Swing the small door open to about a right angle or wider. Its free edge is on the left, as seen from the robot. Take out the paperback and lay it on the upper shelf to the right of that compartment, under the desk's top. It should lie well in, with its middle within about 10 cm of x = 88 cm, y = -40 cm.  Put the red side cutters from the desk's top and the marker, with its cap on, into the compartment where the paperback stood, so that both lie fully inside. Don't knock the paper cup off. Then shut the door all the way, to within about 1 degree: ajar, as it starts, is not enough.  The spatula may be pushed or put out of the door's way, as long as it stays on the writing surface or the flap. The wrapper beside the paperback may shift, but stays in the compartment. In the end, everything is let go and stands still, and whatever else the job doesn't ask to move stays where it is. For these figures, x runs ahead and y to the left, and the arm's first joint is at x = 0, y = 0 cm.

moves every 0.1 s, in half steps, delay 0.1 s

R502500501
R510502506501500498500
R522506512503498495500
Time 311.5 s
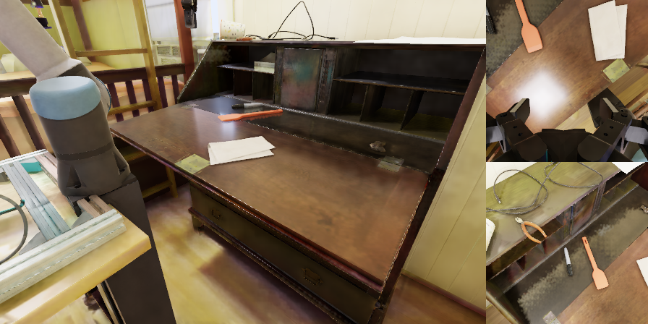C528 R464500432497600500510500400085

R539510520504498493500
R556516528505496488500
R570522536506494486500
R585528545508492483500
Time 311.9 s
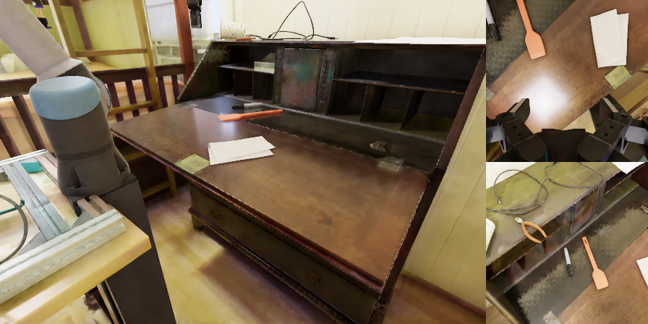C528 R469500434502600502510502401085

R598534553509492481500
R611538560510490476500
R618542566511490474500
R626544572513488471500
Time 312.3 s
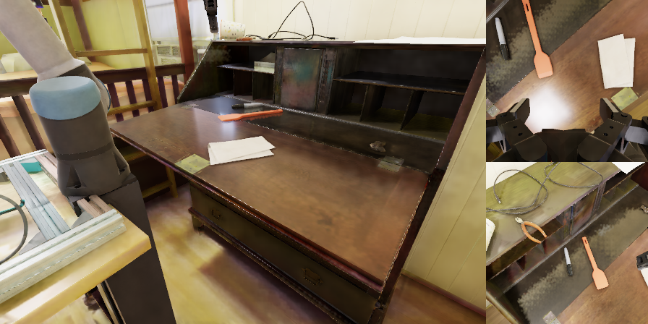C528 R482503441511599506514505401085

R632546577514486469500
R635550580515486467500
R636552584515486465500
R635554587516486462500
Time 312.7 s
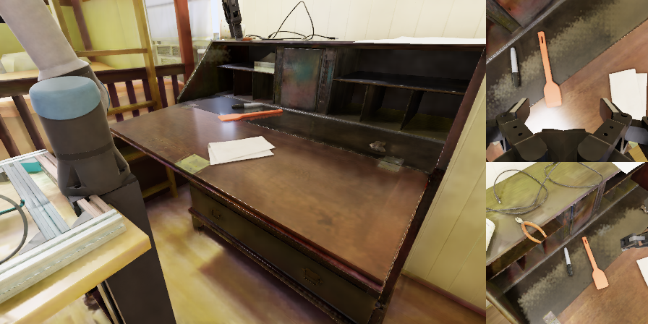C528 R499508450524596513520508402085

R633554587516486460500
R626554587515484458500
R620554587515484458500
R613554584515484456500
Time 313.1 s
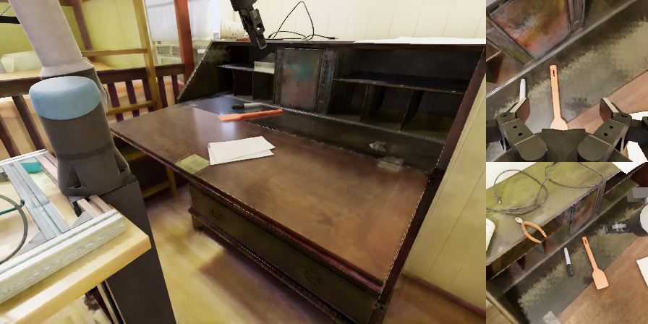C528 R515513461539589522528511405085

R604554581517484456500
R593554578517484456500
R583554574517484456500
R571552569515486456500
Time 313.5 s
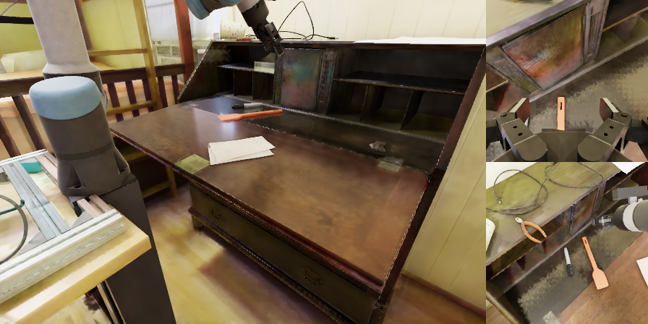C528 R528519470554578531536511407085

R560550564515486456500
R548548559515486456500
R536546552513486457500
R526542547513488457500
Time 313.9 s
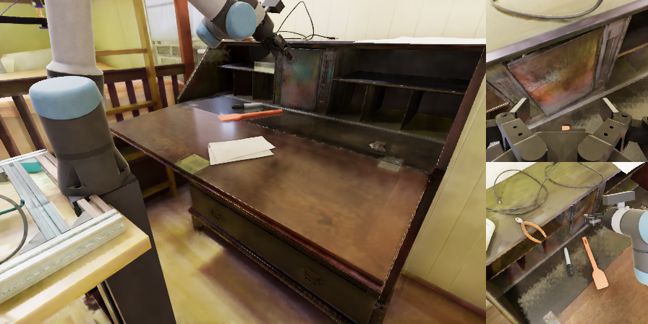C528 R536523478566565539543510410085

R516540541513488459500
R506538536512490461500
R498536530512490463500
R491534526511490466500
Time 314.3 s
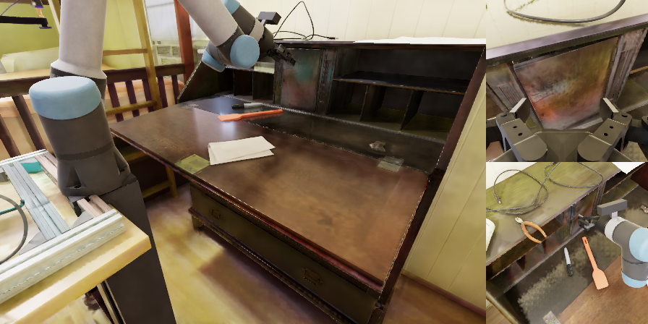C528 R539527483574550545549507413085

R485530519510492468500
R482528516508492471500
R479526512507492473500
R477524508506494476500
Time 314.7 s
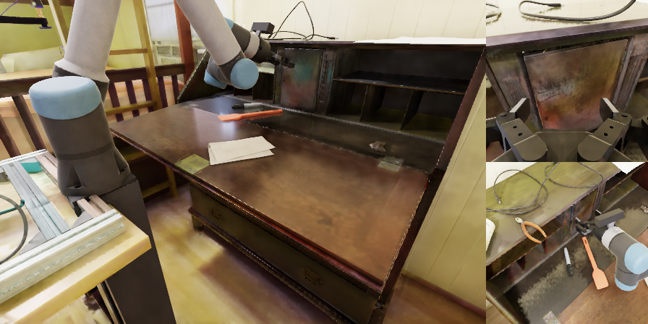C528 R538529486579537550552504415085

R477522507507494479500
R478520504505496482500
R480518504504496486500
R484516500502498491500
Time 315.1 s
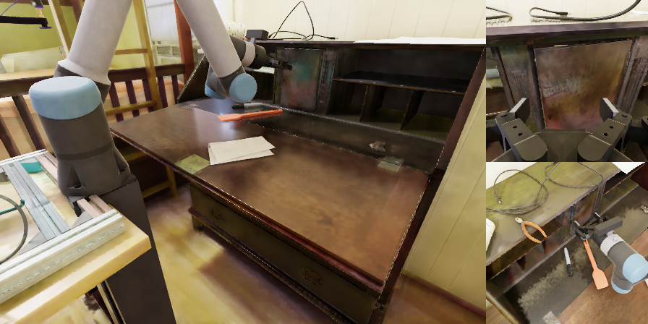C528 R536531486581528552554501416085

R488514501
R492512500
R494510500
R496510499
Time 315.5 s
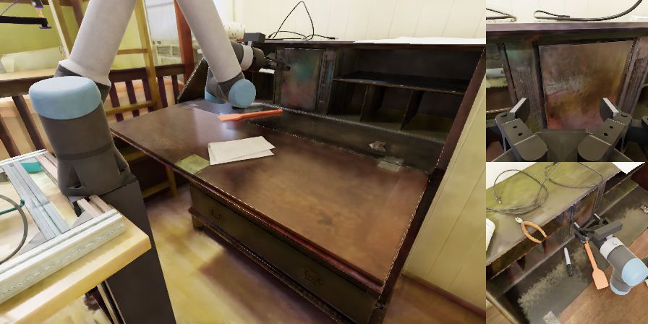C528 R535531487581525553555500416085

R496510499
R496508499
R496506499
R498504499
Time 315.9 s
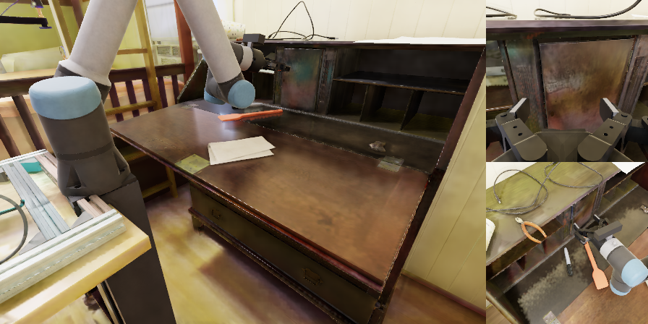C528 R535532487581526553555500416085

hold
hold
hold
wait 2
R510496507500500500485
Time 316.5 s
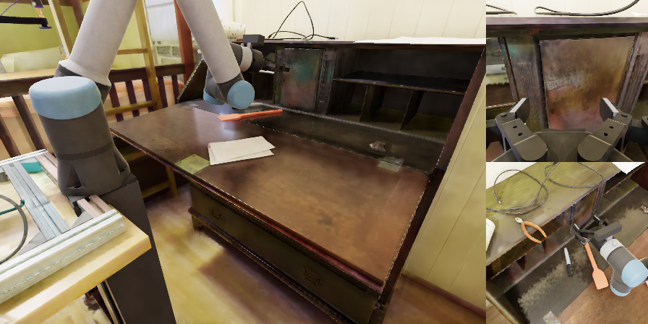C528 R534533486581526553555500416085

R521494515500500500485
R529492521500500500485
R536490525
R537490527
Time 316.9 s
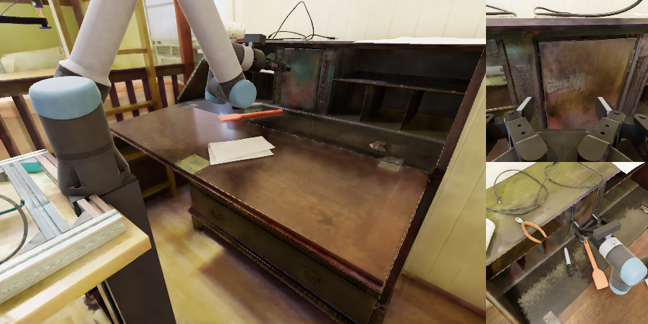C528 R536532488581527553555500416070

R534492524
R529494523
R527496513
R524496506
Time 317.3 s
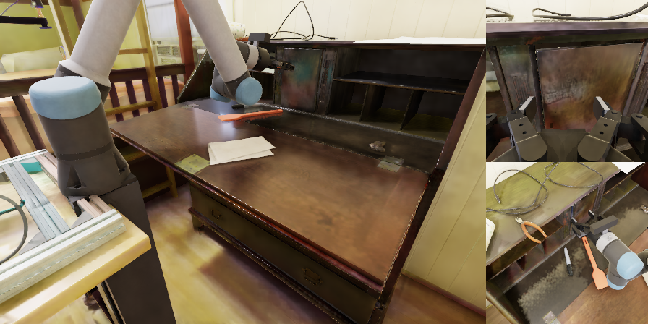C528 R540531490581527553555500416070

R522496498
R523498492
R518498489
R515498487
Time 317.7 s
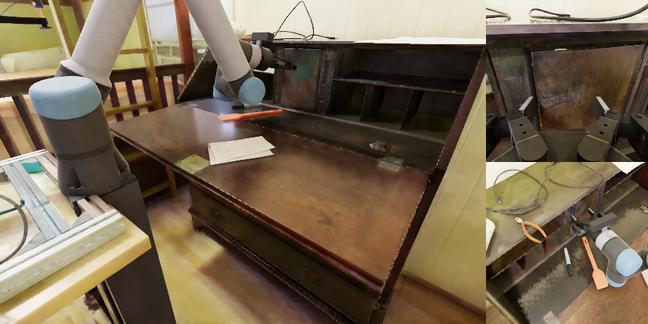C528 R542531490581527553555500416070

R506498486
R501498481
R494498471500506500500
R487498462500510500500
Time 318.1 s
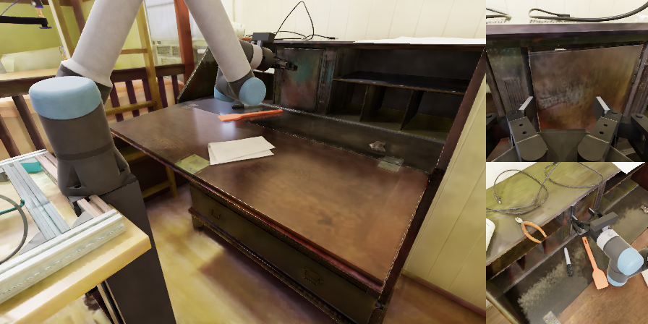C528 R542531490580526554556500417070

R484498457500514500500
R481498454500516500500
R484498459500516500500
R481498468500520500506
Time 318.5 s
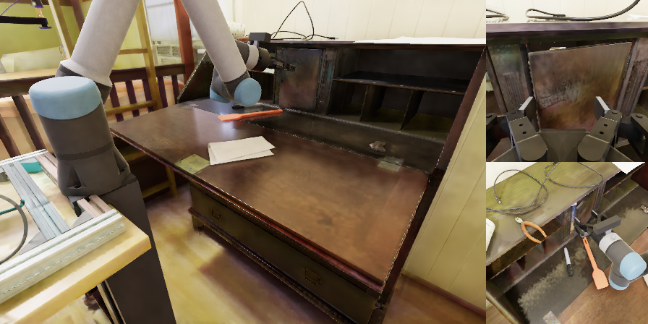C528 R539531486582526550552500415070

R478498479500524500506
R484498494500526500506
R492498508500524500506
R505496517500518500496
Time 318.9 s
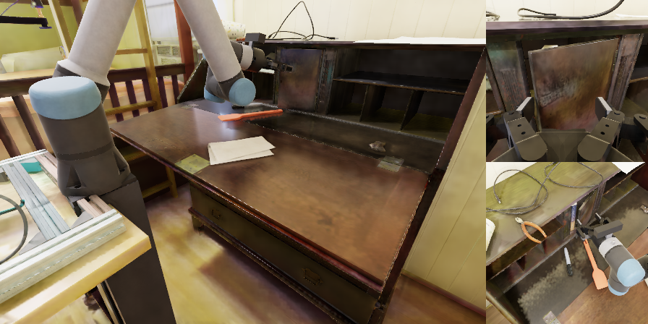C528 R537532484586527544545500411075

R515496523500512500494
R515496508500506500494
R510496491502504499494
R505496474
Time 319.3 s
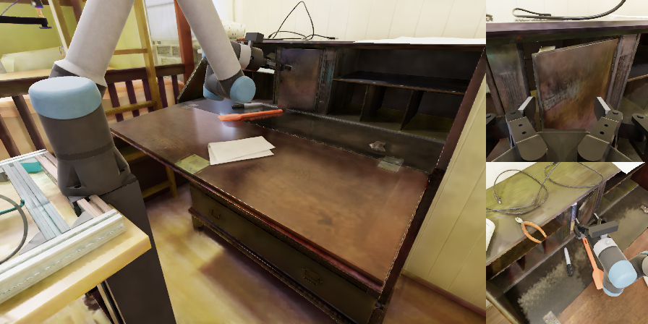C528 R538531485588527538540500408070

R500498463
R498496455
R496494457
R496492455499498498500
